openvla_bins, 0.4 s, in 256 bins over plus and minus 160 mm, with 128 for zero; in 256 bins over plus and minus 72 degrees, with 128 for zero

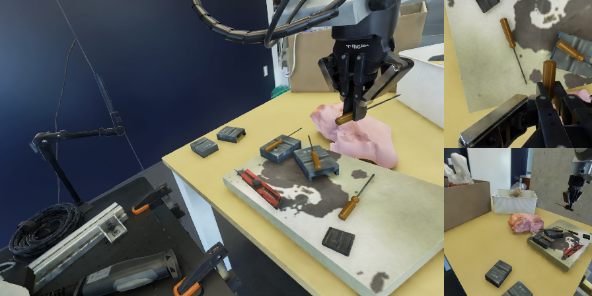R 218 -60 355, 23 84 50, -36 -40 84, 13. Camera 377, -22 -84 -49

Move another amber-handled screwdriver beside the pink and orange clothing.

110 109 168 131 137 133 0
